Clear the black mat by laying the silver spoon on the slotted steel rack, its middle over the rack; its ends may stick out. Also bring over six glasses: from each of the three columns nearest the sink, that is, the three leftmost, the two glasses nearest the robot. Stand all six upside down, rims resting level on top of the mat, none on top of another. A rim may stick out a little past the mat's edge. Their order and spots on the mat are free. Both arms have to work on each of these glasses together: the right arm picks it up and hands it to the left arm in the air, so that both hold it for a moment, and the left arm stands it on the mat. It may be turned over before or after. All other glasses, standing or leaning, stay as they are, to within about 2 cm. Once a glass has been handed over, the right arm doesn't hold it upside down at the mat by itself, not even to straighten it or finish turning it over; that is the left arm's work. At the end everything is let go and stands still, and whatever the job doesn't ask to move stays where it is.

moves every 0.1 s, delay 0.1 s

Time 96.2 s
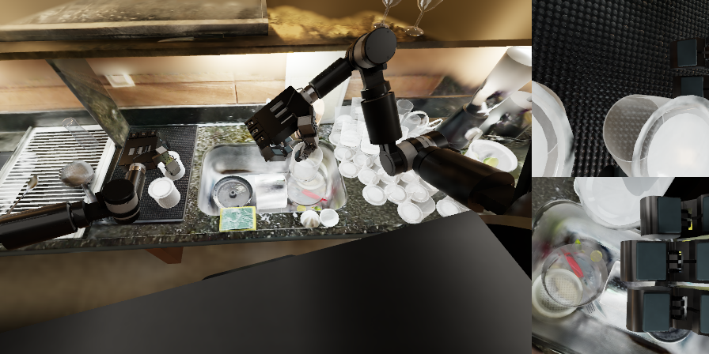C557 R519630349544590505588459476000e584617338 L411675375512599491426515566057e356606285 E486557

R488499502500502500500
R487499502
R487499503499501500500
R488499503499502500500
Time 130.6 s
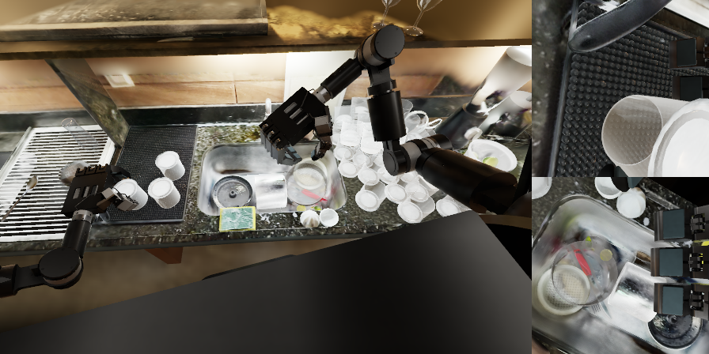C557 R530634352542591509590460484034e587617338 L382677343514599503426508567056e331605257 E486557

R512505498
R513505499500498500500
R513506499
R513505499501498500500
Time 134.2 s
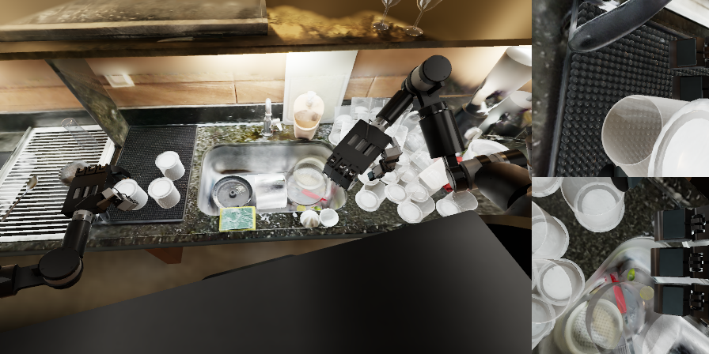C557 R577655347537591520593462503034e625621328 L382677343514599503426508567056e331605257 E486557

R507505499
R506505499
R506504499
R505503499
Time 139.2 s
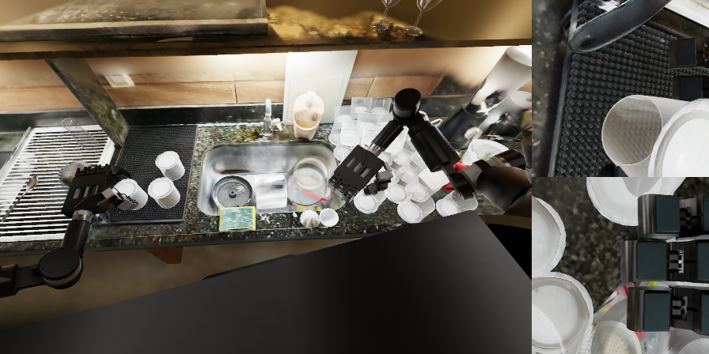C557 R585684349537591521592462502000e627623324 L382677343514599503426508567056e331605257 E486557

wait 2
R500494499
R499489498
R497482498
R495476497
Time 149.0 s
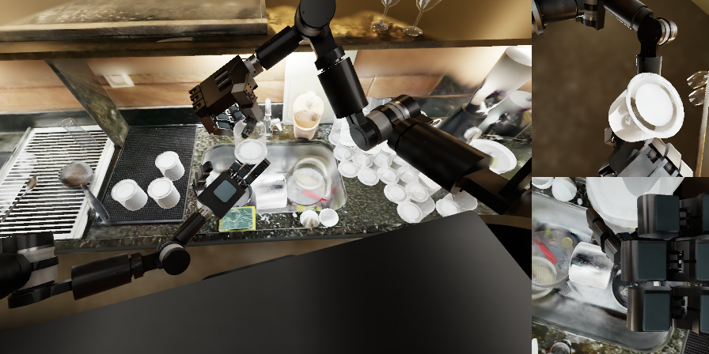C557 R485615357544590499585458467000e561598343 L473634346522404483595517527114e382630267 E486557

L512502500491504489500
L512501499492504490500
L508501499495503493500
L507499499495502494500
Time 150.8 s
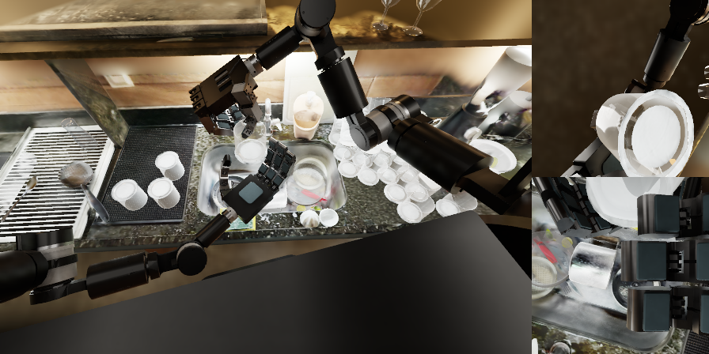C557 R485615357544590499585458467000e561598343 L487625346493401507599494514114e391630268 E486557

L498480501
L498480502
L501488502499500499460
L502495502499500499460
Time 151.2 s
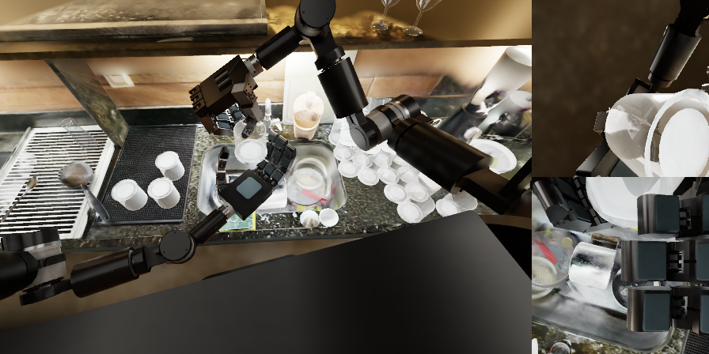C557 R485615357544590498585458467000e561598343 L487618346494401509599496514094e386630268 E486557

L504497501500500500485
L504497501500500500480
L503497501
L503497501
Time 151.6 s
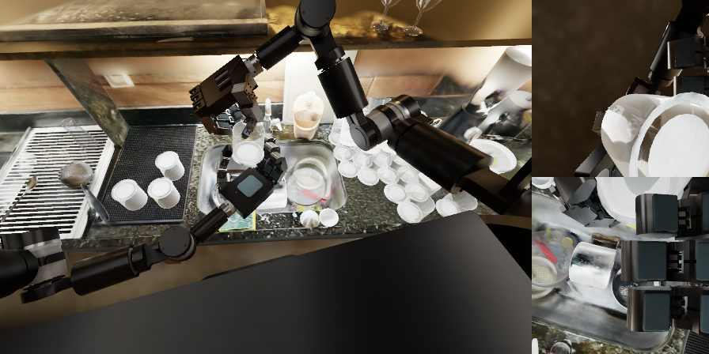C557 R485615357544590499585458467000e561598343 L487617347494401510599495514056e387629269 E486557

L503497500
L501498499
hold
hold
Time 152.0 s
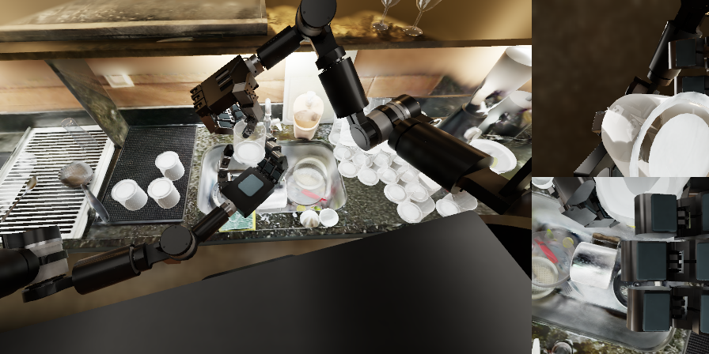C557 R485615358544590499584458467000e561598344 L488617348494401510599496514057e387629269 E486557

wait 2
R500499500500501500533
R500498500500501500533
R500499500500500500511
hold
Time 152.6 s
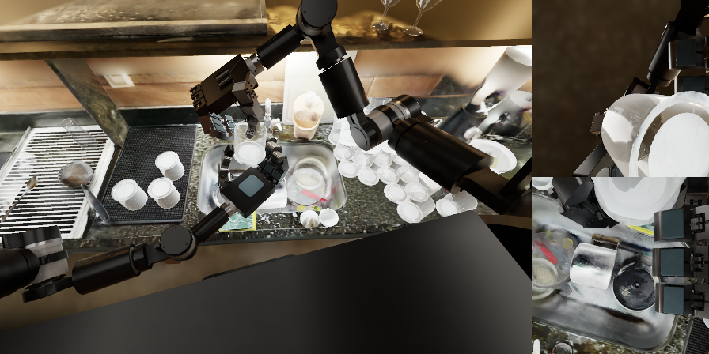C557 R485614357544590498584458466035e561598344 L488617347495401510599496514057e387629269 E486557

R500494501 L500506500
R500489501 L500512500
R500487500e490493497 L501512499
R500487500e485492493 L501513499
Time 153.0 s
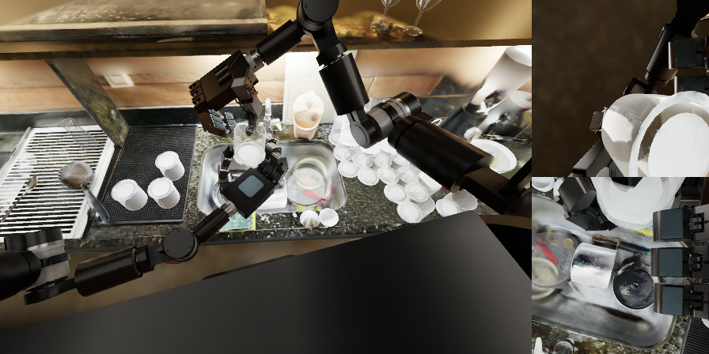C557 R485611358544590498584458466034e559596344 L488619347494401509599495514057e388630268 E486557

R500487500 L501513500
R500487500 L501513499
R505491499 L498507501503499504500
R511495496 L495501503506498507500
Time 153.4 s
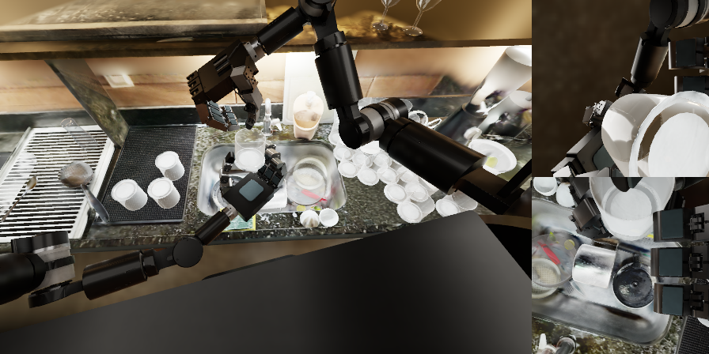C557 R485606357543590498585458467034e552592340 L488625348495401509599497514057e390631267 E486557

R514497498 L493501505506498506500
R513498499 L493501505506497506500
R513498498 L494501504506497507500
R513498498500499500500 L494501505506498507500
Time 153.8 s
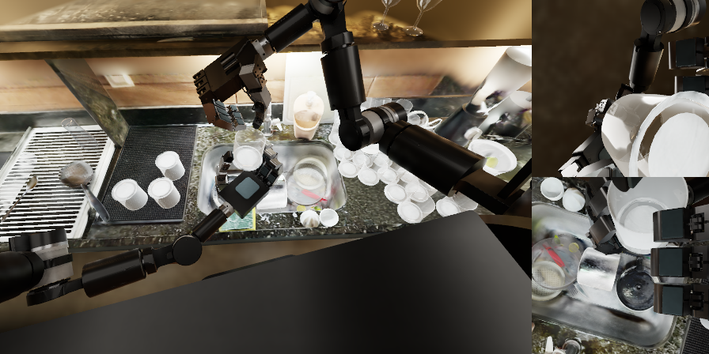C557 R491604356544590498585458467034e553594340 L486625349505400500598505518057e389630268 E486557

R513499498 L493500506506498507500
R513498498500499500500 L494500505506497507500
R514499498501498500500e500502498 L493501504505497507500
R514500498e500502498 L493500505505497507500
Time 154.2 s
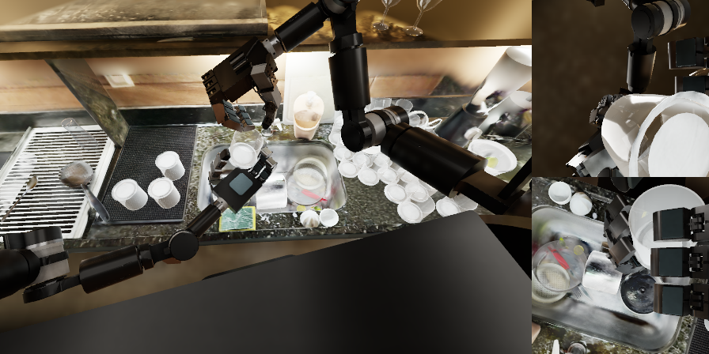C557 R496603355544590499585458468034e555595340 L484626351516402491597514522057e387629269 E486557

R514501499500498500500 L493501506505497507500
R513501498 L493501505505498507500
R513502498500499500500 L493501505505498507500
R514503498500498500500 L493500505506497507500
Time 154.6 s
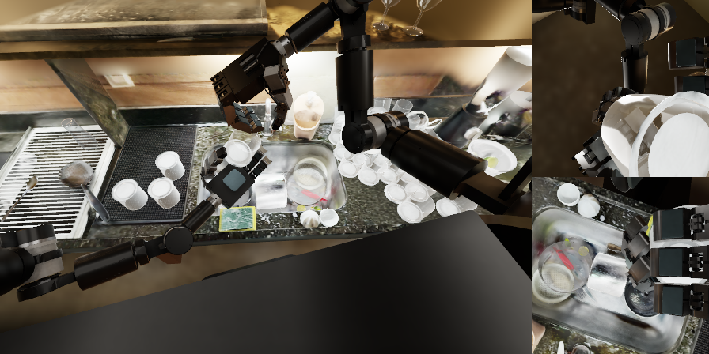C557 R502604354543590500586459470034e555597340 L481626353527405484594522527057e384629270 E486557

R514503498 L493500505505497507500
R513502498500498500500 L493501505505498507500
R512504498 L492501505505498507500
R513505498501498500500 L493500504505497508500
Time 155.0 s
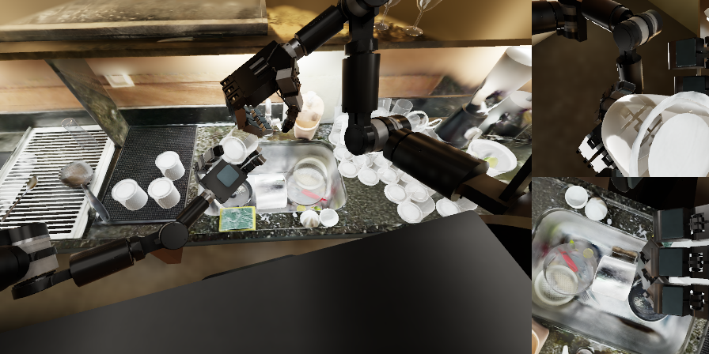C557 R508605353543590501587459473034e558599340 L478626355539411477589530533057e382628271 E486557

R513505498 L493501505504497507500
R512505498500499500500 L493501506504498507500
R512505499500498500500 L492500506505497509500
R513506499 L491500506506496510500
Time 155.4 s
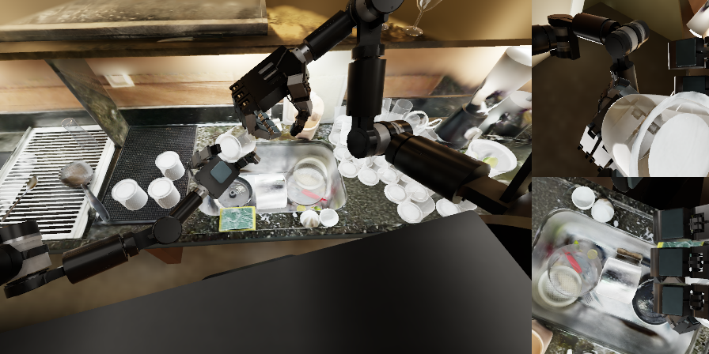C557 R513607352543590503588459475034e560601339 L476627357551418472584539539057e378627272 E486557

R512506498500498500500 L490501506505497509500
R512506498 L490501507505497509500
R512506498500498500500 L490501507505497510500
R512506498 L491501507505497510500
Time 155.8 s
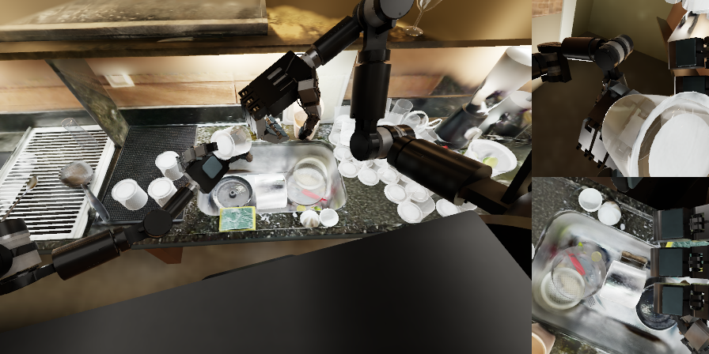C557 R518610351543590504588459477034e562604339 L472628359565431468574548547057e374625272 E486557

R513505498500498500500e515508503 L490501507505496510500
R513506498e517509503 L490501507505496510500
R513506499501499500500 L490501507505497510500
R512506498501498501500 L491501507505497511500
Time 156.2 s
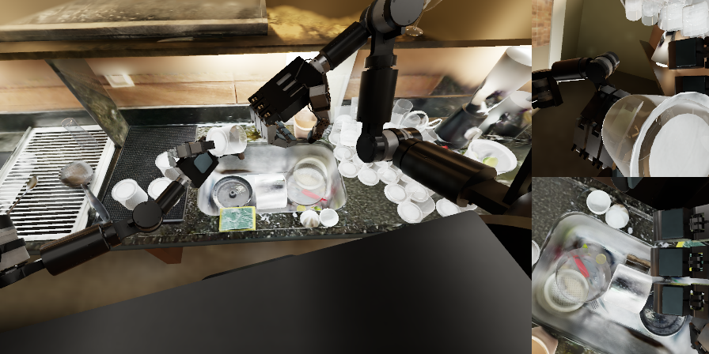C557 R524612350543590506589459480034e567607340 L468628362577445466563555555057e369623274 E486557

R512506498 L491501507504497510500
R512506498500498500500 L490501506504497510500
R512506498e518506503 L490501506504496511500
R512506498500498500500e521507503 L490500507504496510500
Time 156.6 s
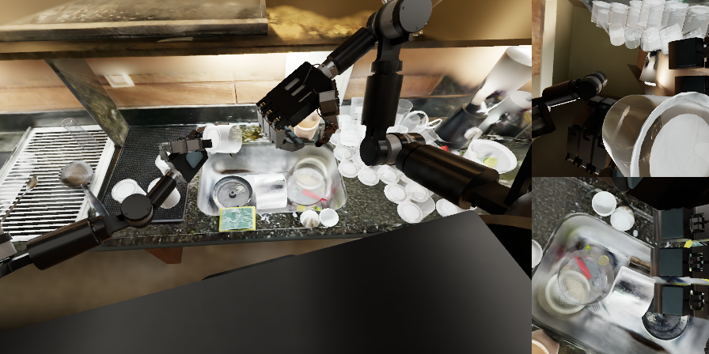C557 R529614349542591507590460482034e570609339 L465629365586462467550561562057e364619276 E486557

R513506499 L491500507503497510500
R512506498500499500500 L491501507503497511500
R512506498500498500500 L490501507503497510500
R512506498e517505501 L491501506503497510500
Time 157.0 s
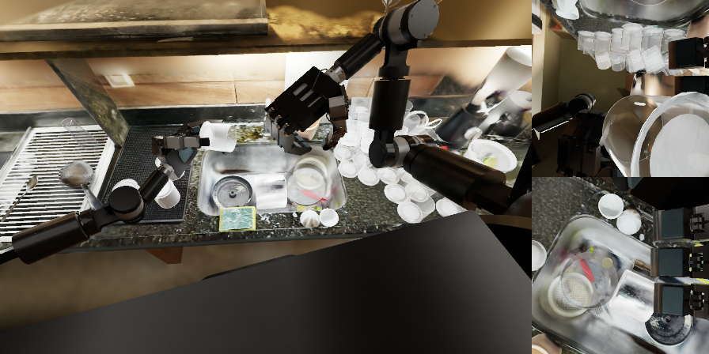C557 R534617348542591508590460484034e577612339 L461630367593480469536565567057e360615278 E486557

R512505498500498500500e521506502 L491501507503497509500
R513506498 L490502508503497508500
R513506498501498500500 L489502508502497509500
R512506498 L490502507502498508500
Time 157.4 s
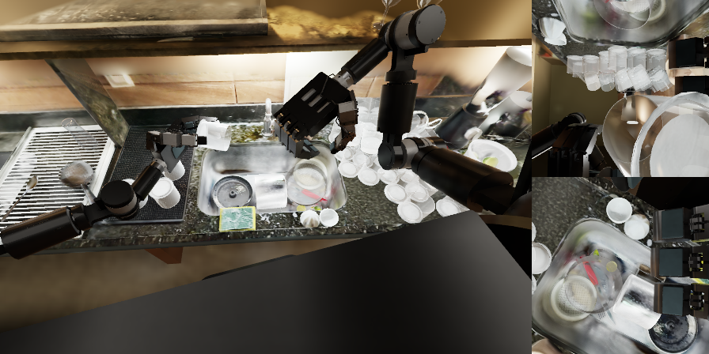C557 R539619347541591509591460487034e583614339 L457632370596496473523566572057e356612279 E486557

R512506498500499500500e518504500 L490501507502498507500
R513506498500498500500e521504501 L490502507502497508500
R513506498 L489502508502497508500
R512506498500498500500 L490502507502498508500
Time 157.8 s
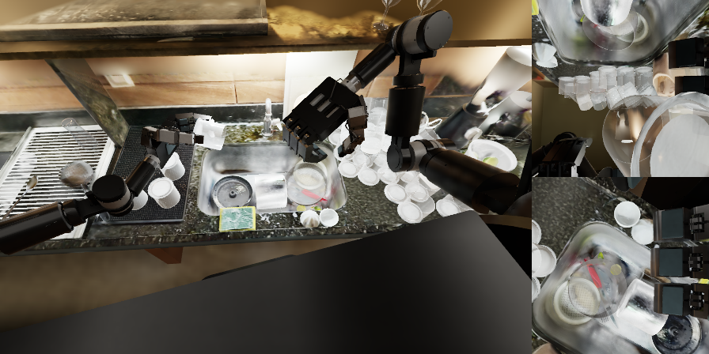C557 R545622346541590511591460489034e590616339 L453633373597509476512566574057e354608281 E486557

R512506498 L490503507501498508500
R513505498500499500500e520502499 L490502508501498508500
R513506498500498500500e522502500 L490502508502498508500
R512506499 L491502507502497508500
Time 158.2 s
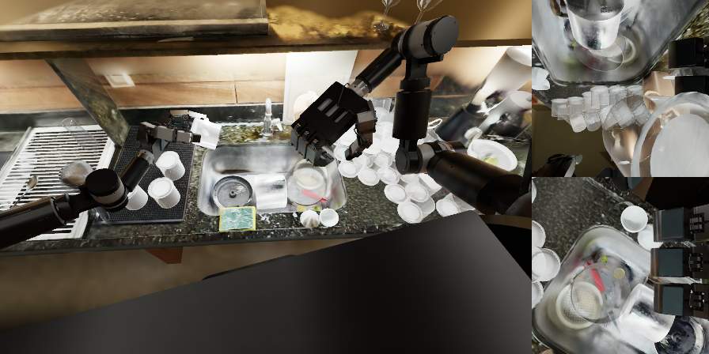C557 R550624345541591512591460491034e595618338 L449635376595523479501565576057e352605282 E486557

R512505498500498500500 L490502507501497508500
R513506498 L490502507501498508500
R513506498501498500500e519502497 L490503507501498509500
R512506498e520501498 L491502507501498508500
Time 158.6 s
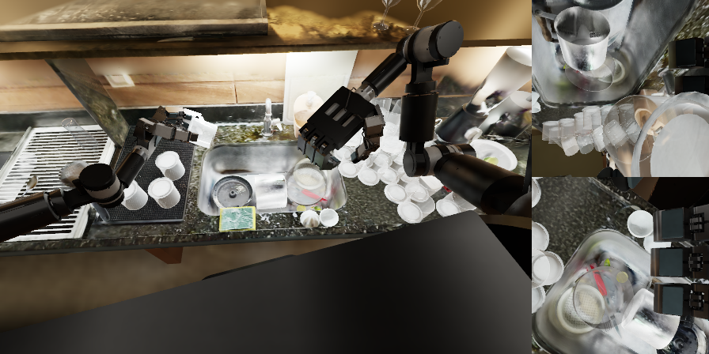C557 R555627344540591513592460494034e601619337 L444637379592536483489562577057e350602284 E486557

R512506498500499500500 L491502507501498508500
R513506498 L491503507501498508500
R513505498500498500500 L490502508501497508500
R512505498 L490502507501497508500
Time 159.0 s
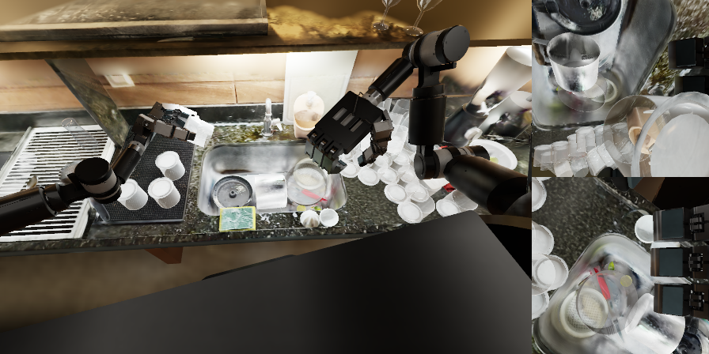C557 R560629343540591515592461495034e607620335 L440638382586549487479559578057e349599285 E486557

R512506498500498500500e519499497 L491502507500498508500
R513506498e521498497 L491503507500498509500
R513506498500499500500 L490502507501498508500
R512506498500498500500 L491502507501498508500
